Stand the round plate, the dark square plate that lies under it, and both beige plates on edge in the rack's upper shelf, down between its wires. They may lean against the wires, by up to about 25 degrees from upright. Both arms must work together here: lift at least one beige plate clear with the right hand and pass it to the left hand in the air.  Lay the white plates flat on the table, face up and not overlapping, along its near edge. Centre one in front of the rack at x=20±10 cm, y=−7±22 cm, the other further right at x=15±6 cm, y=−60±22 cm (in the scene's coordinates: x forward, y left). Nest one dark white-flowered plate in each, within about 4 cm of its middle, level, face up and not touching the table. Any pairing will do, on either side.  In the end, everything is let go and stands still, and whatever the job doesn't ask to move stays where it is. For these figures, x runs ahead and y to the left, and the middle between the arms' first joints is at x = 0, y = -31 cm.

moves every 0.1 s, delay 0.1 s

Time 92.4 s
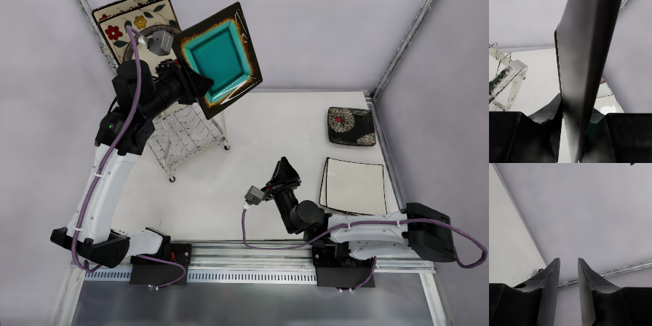C561 R525674349466492594530405503021 L475618380555511583577455455014

R530564503484522483500 L511474475508519498490
R533570501482524483500 L508471477509520499490
R534572499482525482500 L505469479510519499490
R540571497483526481500 L503468480510519500490
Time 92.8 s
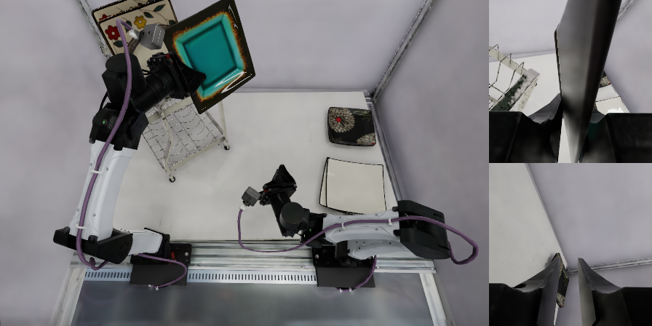C561 R526687350473507596529405514021 L471616382555510583578459453014

R546570495485527481500 L504470479510520500490
R549564494488526481500 L507472478509520501490
R556560492490526480500 L506474478509520501490
R561554491492527480500 L506474479510520502490
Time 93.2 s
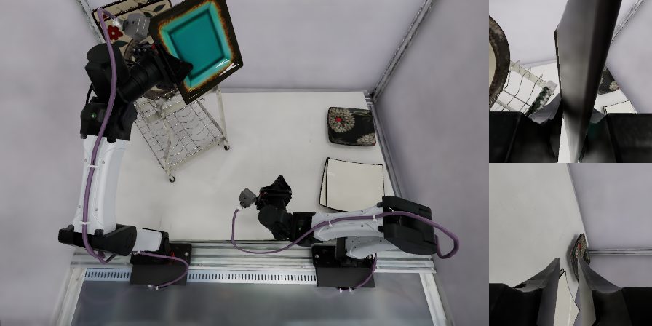C561 R528704348485525596528408528021 L464612386554506584580465451014

R560543491495525480500 L509476477509521502490
R565537489497525478500 L507477479509520502490
R570532487498525477500 L507477480509521503490
R567523488499522478500 L509479478509521502490
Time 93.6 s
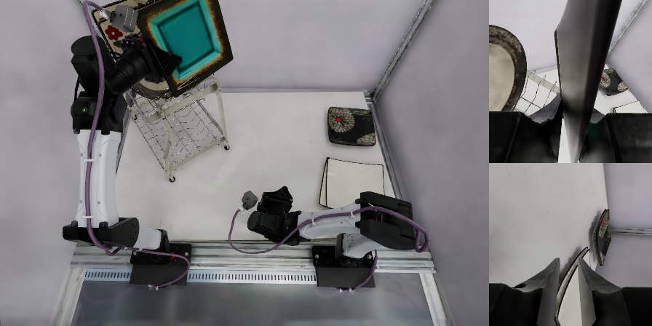C561 R534718345501538593530412536021 L457610389556505583580471448014

R571516485499522477500 L508479480509520503490
R574511482498522477500 L508481480509520504490
R569505483499520476500 L511480480509521503490
R573500480499520474500 L508484481509520504490
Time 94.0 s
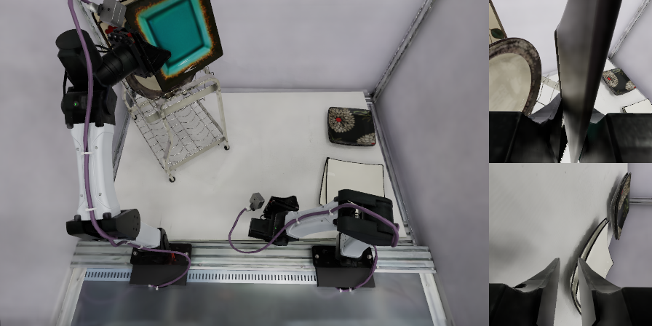C561 R542727341517545588533414538021 L451608392556503583581476446014

R576494478499520473500 L508487482509520504490
R571488481500517474500 L511488481508520504490
R573483480499517473500 L510490483508520505490
R573479480499517472500 L510491483508520505490
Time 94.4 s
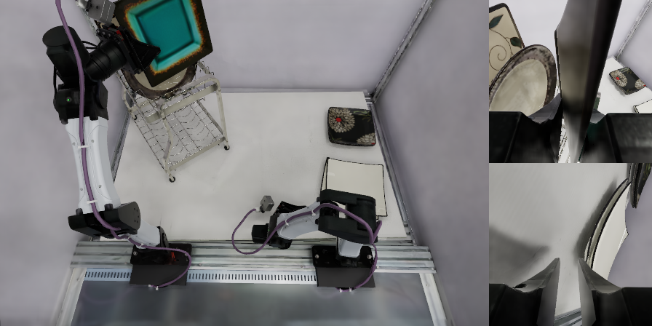C561 R554733334535552578538416539021 L444608395558501582581484443014

R573477481499516471500 L510492482507520505490
R574476486500514469500 L511494482506519505490
R573473491500511469500 L514496482505519505490
R568471495501508469500 L517497481504519504490
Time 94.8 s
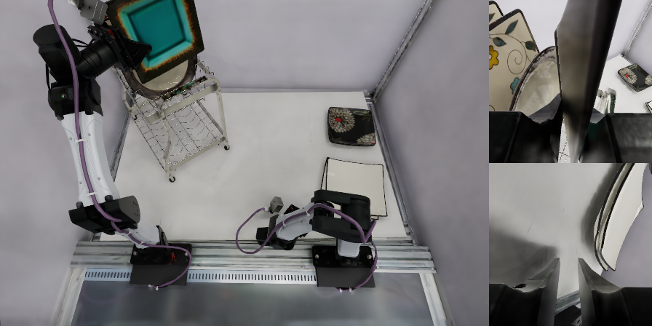C561 R563736328548555569541417538021 L438609398560500580580491441014

R563469497501506470500 L518497480503518503490
R557469502501503471500 L519497479502518502490
R553469505501501471500 L519498479501517502490
R550469507501500472500 L519501481500517502490
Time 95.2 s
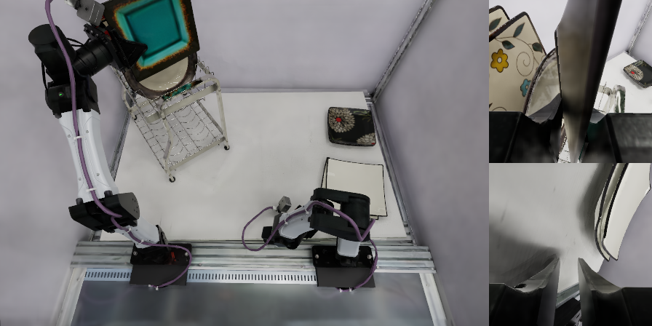C561 R570737327555554563542416536021 L435609399561499579579497439014

R545470509501497473500 L519503482499517501490
R544470509501496474500 L518504483499516501490
R543470510502496474500 L518504483499516501490
R540470509503496475500 L520503481498516500490
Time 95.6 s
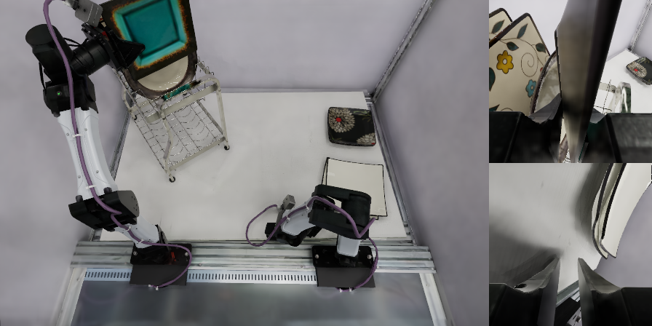C561 R573738328558554561540416536021 L433609400562499578578501438014

R536470508503495477500 L523504481497516500490
R534470507503495477500 L524505481495515499490
R533470506503495477500 L524505480495515499490
R533470506503496478500 L524505480494515498490
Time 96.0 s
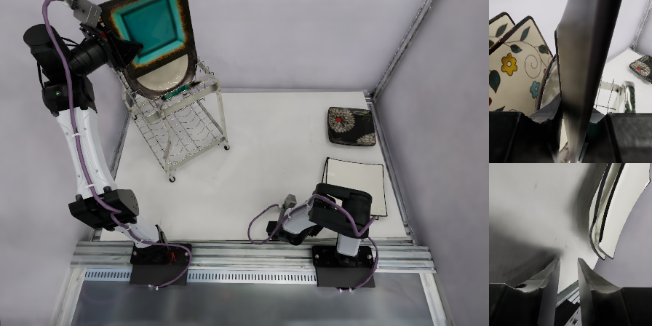C561 R574738329558553562539415537021 L433609401563499578578503437014

R533470506503496478500 L525504479494515498490
R530470506503496478500 L524504480494514498490
R523471506503494480500 L520503482495512498490
R517472505502494482500 L517501484496510498490
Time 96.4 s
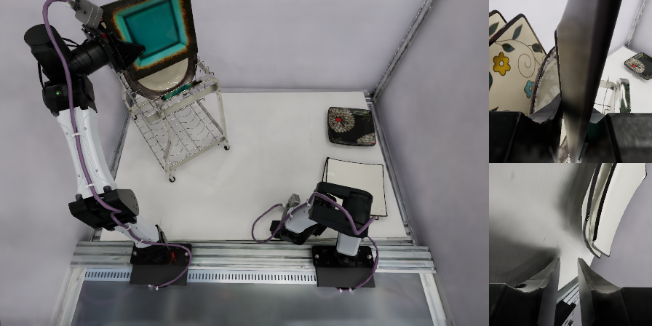C561 R578737329561550562536413535021 L434610399566500575575502434014

R515475503501495484500 L513499487498508498490
R512479502500496486500 L509498490499505499490
R510483500499497489500 L505498493
R508488499499499491500 L502498495
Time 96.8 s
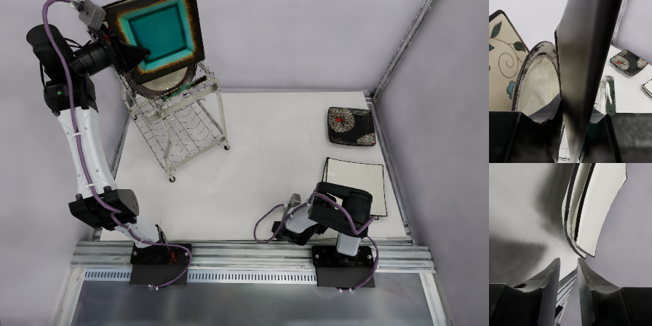C561 R581732331563542566525409534021 L438611396572501569569497428014

R506492498498500494500 L501498497
R504495498498501497500
R502498498 L499501501
L498504504
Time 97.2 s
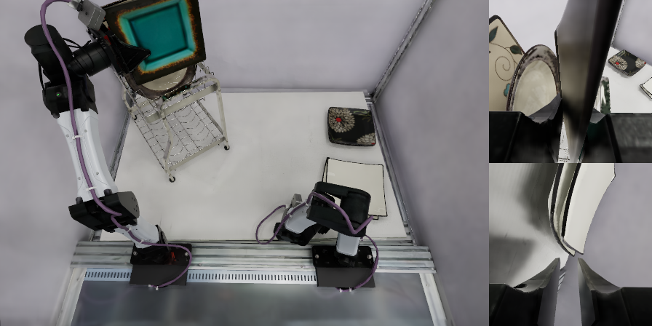C561 R583730330565539566519408535021 L439609394573500569569499427014

L497505505
R498502499 L497504505
R498502499 L498502504
R499502499 L498501504
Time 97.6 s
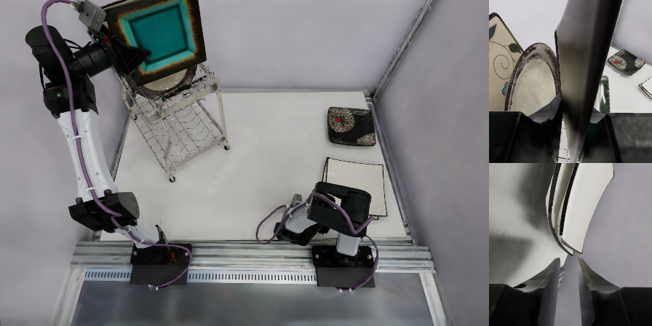C561 R583730330565539566519408535021 L439610395573501569569498427014

R499502499 L498501504
R499502499 L498501504
R499502499 L498501503
R499502499 L498501503
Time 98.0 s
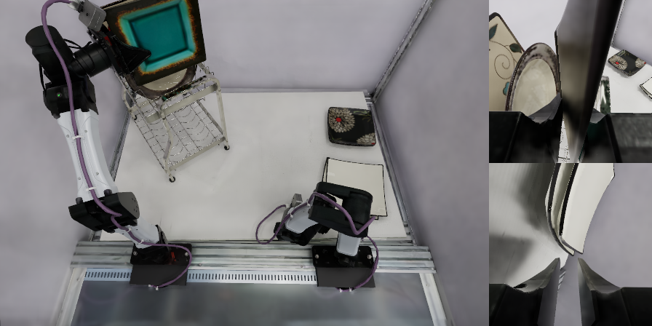C561 R582730330565539566520408535021 L439610395572500569569498428014

L499501503
L499501502
L499501502
L499501502
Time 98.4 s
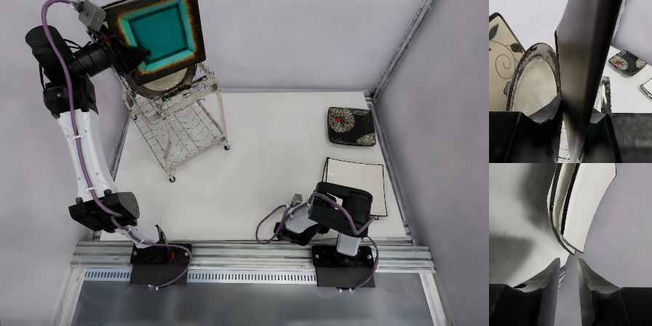C561 R582730330565540565521409535021 L439610395572500569569498428014

L499501502
L499501502
hold
hold
hold
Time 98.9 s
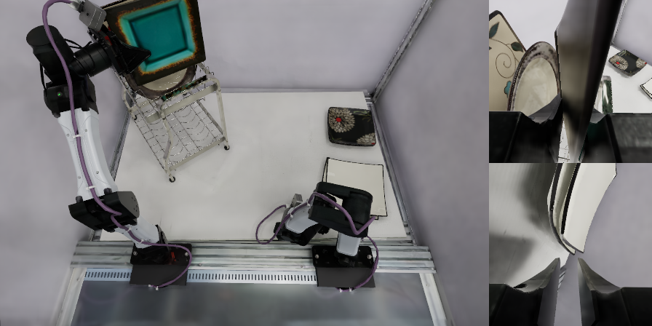C561 R582730330565540565521409535021 L438611396572501569569498428014

L500498499
hold
R502502505 L500499499499500500490
R504504509 L500500499498499500490
R506504511 L500501498496498499490
R507501511 L500502497495497498490
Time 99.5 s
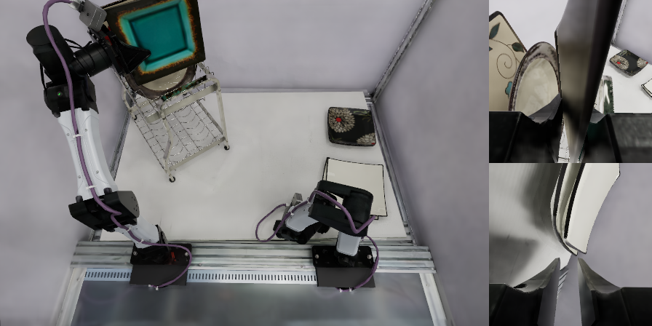C561 R583732331566542562523410536021 L438611396572501570570498428014

R507499510502496498500 L500504497492496497490
R508497510502496498500 L500506496490495497490
R508497510503496497500 L500507495489495496490
R508496510503497498500 L501508495489495496490
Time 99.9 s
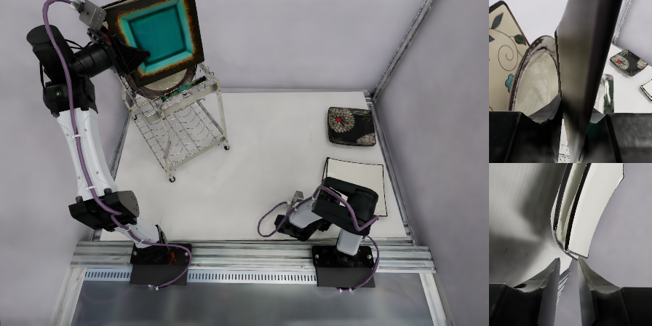C561 R584733333565543562524410537021 L437612396569504573573493432014

R508497510503497497500 L502511495489496496490
R509496510503497497500 L503512494489496496490
R511497513503497497500 L504513493491497497490
R513497515503497498500 L505513492493499498490
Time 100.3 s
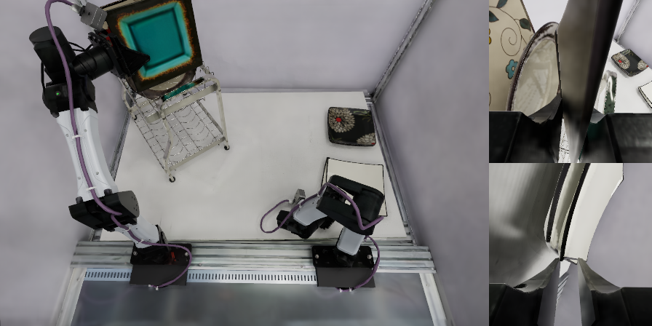C561 R586733335565543562523410537021 L436616397564509576577484438014

R510496513503497498500 L506516492495500498490
R504496510504496498500 L507517490497501498490
R500498506504496497500 L508515488
R499500503505497497500 L509507487503503500490
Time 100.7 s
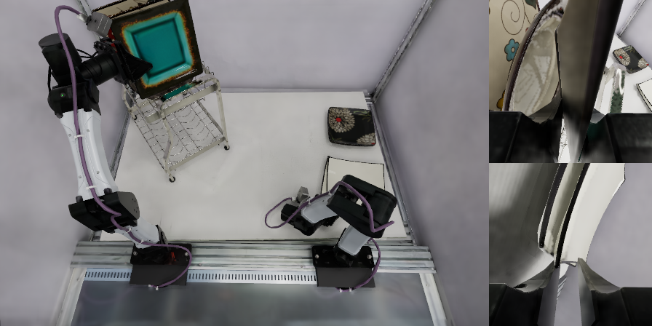C561 R588733337565544562524411539021 L435624398561515578578476443014

R500502502505498498500 L510500487507504501490
R499504502505498499500 L509498488508504501490
R499504502506499501500 L508499489508504501490
R499504502506499501500 L508501490507504501490
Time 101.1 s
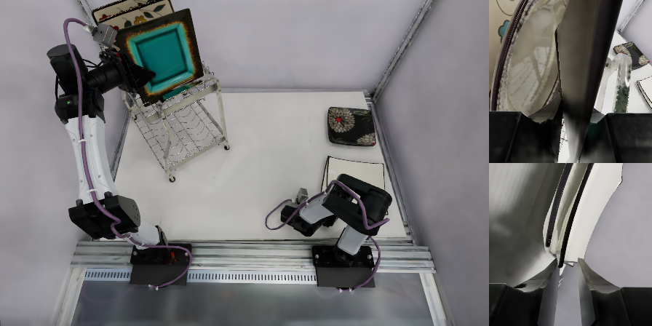C561 R589733337566542562520410540021 L435630397561515578578476443014

R503504506506499502500 L508502491505503501490
R506505510505499502500 L507502492504503500490
R510506514505499502500 L507502492503503500490
R510505518506499502500 L506503493503503500490
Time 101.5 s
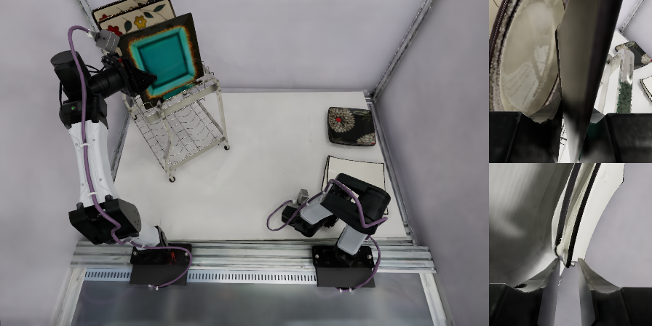C561 R590735337566542562519411541021 L436632396562514577578478441014

R505502516507498501480 L506501493502502500525
R500498513506497500480 L506499493502502500525
R498496509505497499487 L506498493501502499522
R499496506504498499488 L508505491497504498500
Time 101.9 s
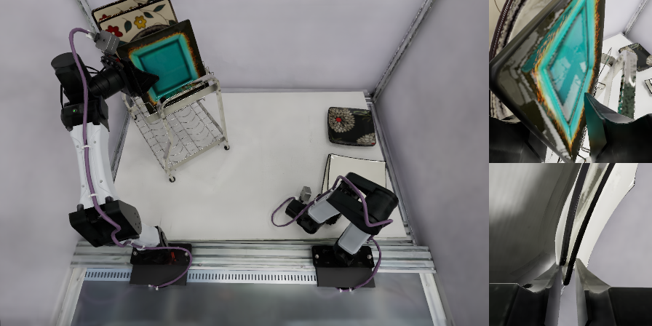C561 R592737340565543562522411539014 L435631397560510579580484442038

R499495505504498499488 L509507490495505497500
R500495504504498499490 L510509489495505497500
R500495504504499499490 L509509489494505497500
R499494503504499499490 L506509486494505497500
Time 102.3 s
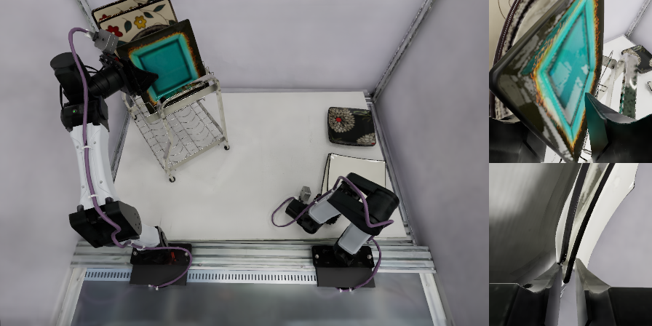C561 R592737340564543564522410539014 L435630396560509580580485442038

R497493501504500499490 L501509485494504497500
R494491497503500498490 L490509478494503497500
R491488493503500498490 L480510471493502497500
R486488487 L470510466493501497500
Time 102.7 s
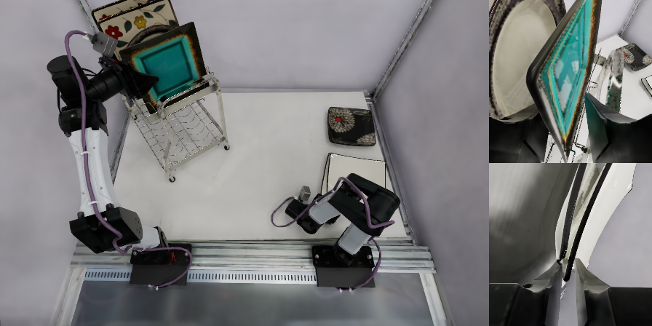C561 R590736340563542565522410537013 L435628390563508577578485439038

R487489482 L470509467493501498500
R492491480500502497490 L479511473493503498500
R497491478498504496490 L485510476494504498500
R500491477497505496490 L486507480495503498500
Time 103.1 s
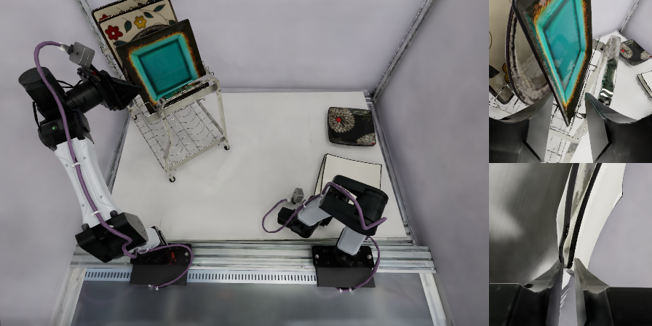C561 R584735339560541569523409534013 L427628382562509578578483439038

R500491478497505495490 L483506484496501498500
R502491479497505495490 L483505487496500499500
R505492482497505495490 L487506492496499499500
R506492482497505495490 L490506497496499499500
